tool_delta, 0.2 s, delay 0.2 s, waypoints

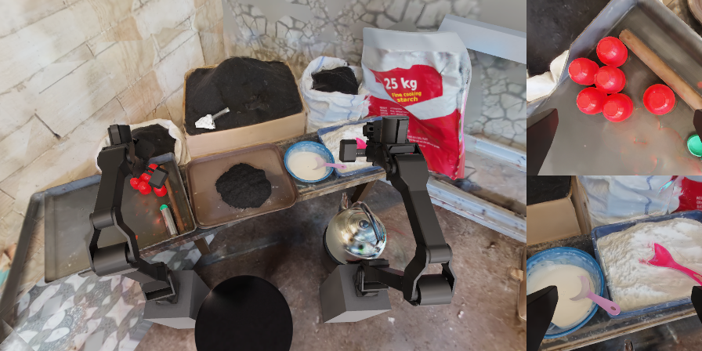R 301 667 527, -4 64 77, 100 1 4, 86. L -403 783 515, -16 88 45, 89 32 -32, 86. Camera 948, 0 85 53, 100 0 0

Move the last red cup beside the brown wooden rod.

R500500500500500500500 L501498492503504495499
